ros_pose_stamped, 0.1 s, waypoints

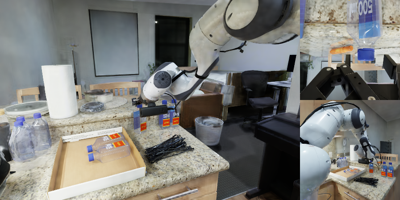R 834 82 184, 86 -9 -51, 10 99 -1, 57. Camera 10 431 438, 87 -43 -25, -44 -90 -1
pose: {position: {x: 0.8340, y: 0.0822, z: 0.1837}, orientation: {x: 0.041, y: 0.867, z: -0.029, w: 0.496}}
gripper: {position: 0.0568}

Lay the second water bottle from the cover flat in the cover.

pose: {position: {x: 0.8601, y: 0.0843, z: 0.1701}, orientation: {x: 0.034, y: 0.867, z: -0.019, w: 0.497}}
gripper: {position: 0.0565}
